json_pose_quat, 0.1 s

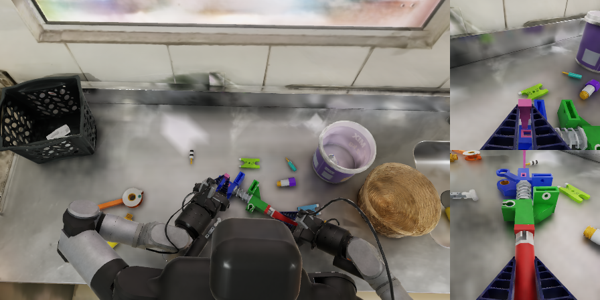R 273 -162 28, 45 78 -43, 86 -50 0, 24. L 377 23 109, 84 -49 -24, -50 -87 4, 16. Camera 7 32 1181, 40 0 -92, 3 -100 1
{"right": {"position": [0.273, -0.162, 0.028], "rotation": [0.267, -0.734, -0.420, -0.461], "gripper": 0.024}, "left": {"position": [0.377, 0.023, 0.109], "rotation": [0.174, 0.763, -0.192, 0.592], "gripper": 0.016}}

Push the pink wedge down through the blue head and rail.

{"right": {"rotation": [0.267, -0.735, -0.420, -0.461], "gripper": 0.000}, "left": {"position": [0.372, 0.018, 0.104], "rotation": [0.174, 0.755, -0.200, 0.599], "gripper": 0.000}}
